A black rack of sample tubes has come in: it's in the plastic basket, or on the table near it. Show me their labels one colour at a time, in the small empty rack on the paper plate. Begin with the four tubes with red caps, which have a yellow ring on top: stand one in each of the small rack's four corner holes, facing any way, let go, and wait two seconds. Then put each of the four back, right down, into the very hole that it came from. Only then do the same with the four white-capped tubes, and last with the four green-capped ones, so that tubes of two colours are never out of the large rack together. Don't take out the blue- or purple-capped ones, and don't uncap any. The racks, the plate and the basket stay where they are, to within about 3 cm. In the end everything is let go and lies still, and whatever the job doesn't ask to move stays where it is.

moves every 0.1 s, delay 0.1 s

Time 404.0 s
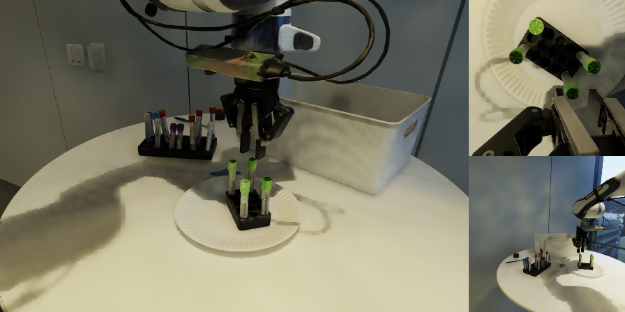C526 R506557379500600500424500565031e426460294

hold
hold
hold
hold
hold
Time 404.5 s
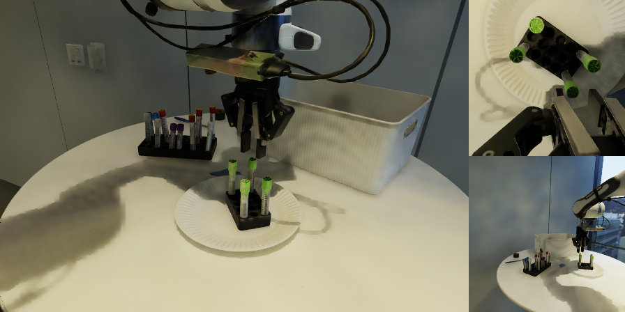C526 R506557379500600500424500565031e426460294

hold
hold
hold
hold
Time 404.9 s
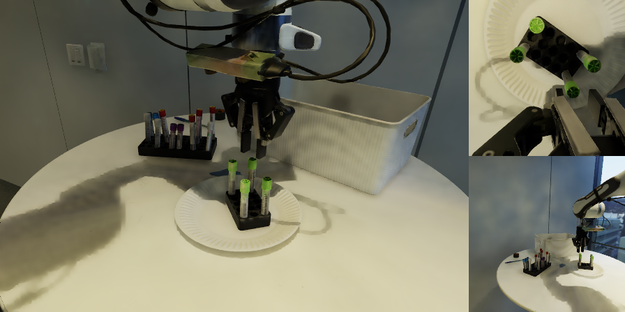C526 R506557379500600500424500566031e426460294

hold
hold
hold
hold
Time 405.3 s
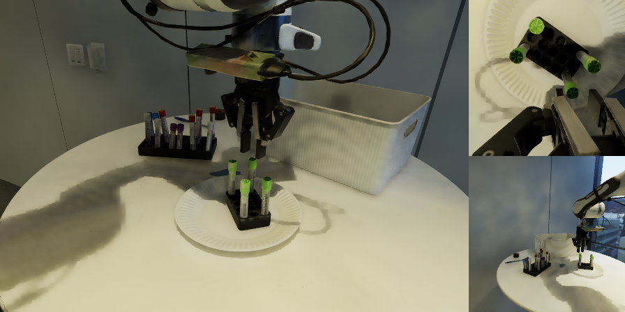C526 R506557378500600500424500565031e426460294

hold
hold
hold
hold
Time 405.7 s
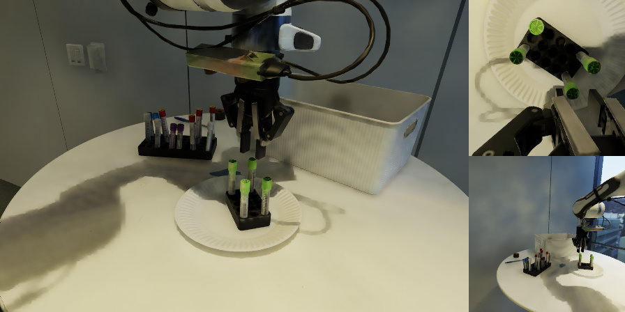C526 R506558378500600500424500565031e426460294

hold
hold
hold
hold
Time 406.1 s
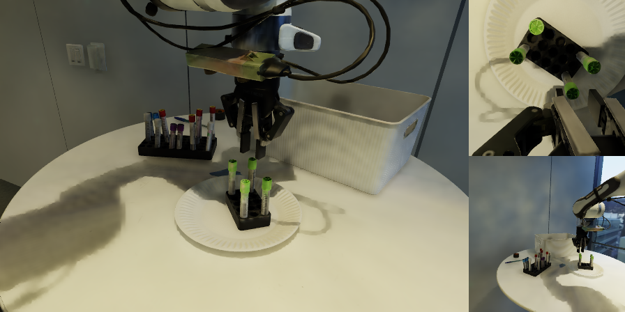C526 R506558378500600500424500565031e426460294

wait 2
R500503500
R500507499
R500513499
R500518499
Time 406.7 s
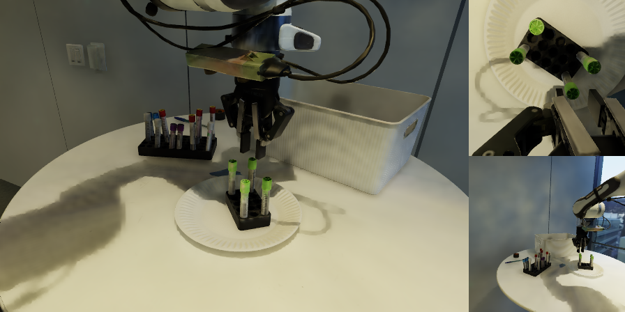C526 R506558378499600500425500566031e426460294

R501521500
R502522502
R503517503
R503513504
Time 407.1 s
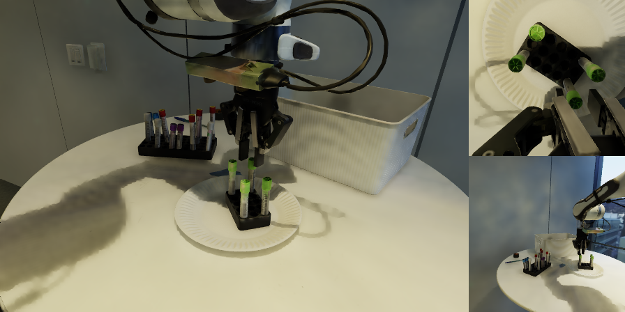C526 R505561377499600498425500566031e427460295

R503509504
R503507504
R503507504
R503507504
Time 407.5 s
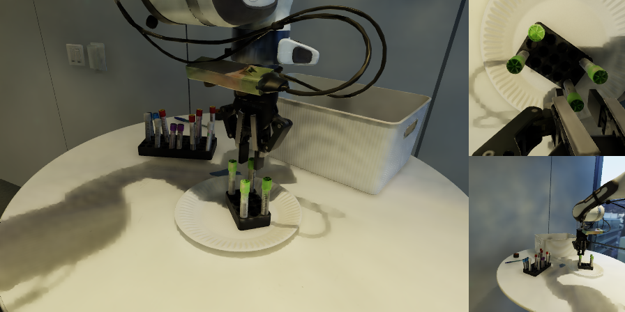C526 R505562378499600499425500566031e427460296

R502506503501499499470
R501505501501499499470
R500502501500499499473
R500500500500499500483
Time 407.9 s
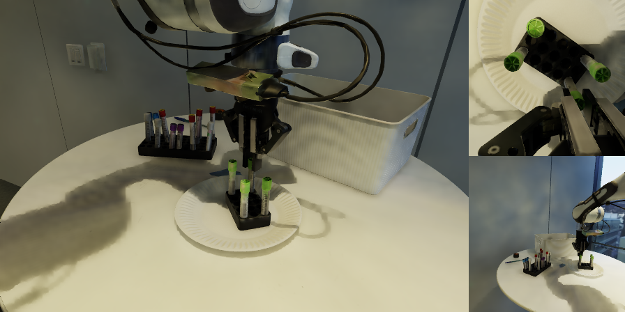C526 R506564378500600500425500566016e427460296

R500500500500499500485
R500500500500500500485
R500500500500500500485
hold
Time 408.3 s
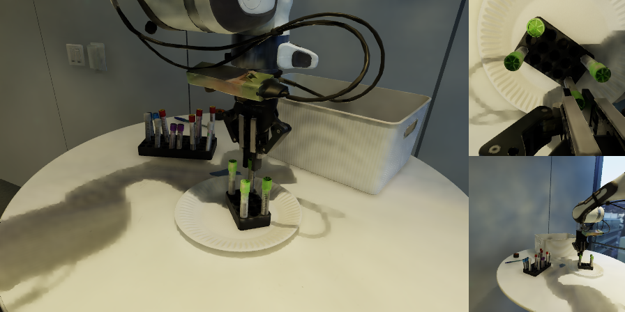C526 R506564378500600500424500565016e427460296

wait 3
R496494498
R492488496498500501490
R492484496
R493480496
R494473496
R495469496
R493465502
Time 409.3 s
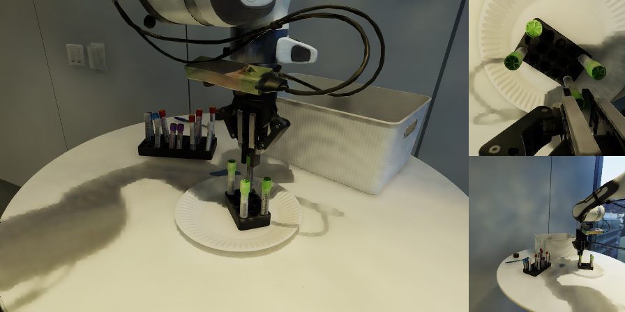C526 R505560378499600500424500565016e426460295

R491462508498502501490
R485460522498505501490
R480459535498508501490
R476462542498509501490
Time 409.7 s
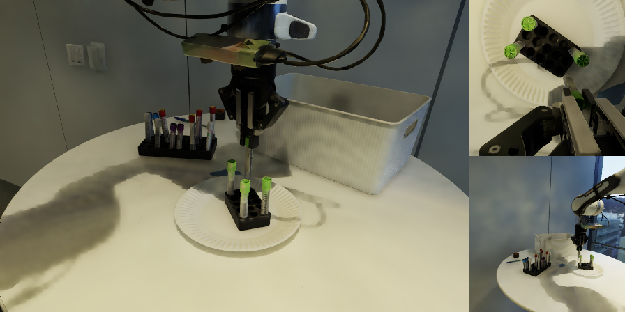C526 R503553382500600500424500565016e426460294

R477467545498510501490
R480474543497510502490
R483479543497511502490
R485481544497511502490
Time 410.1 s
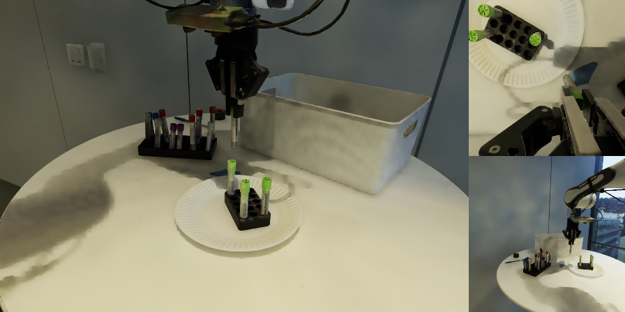C526 R496543396501600501429500571016e426460299

R486483543497511502490
R486484545497511502490
R485485546498511501490
R486487545498511501490
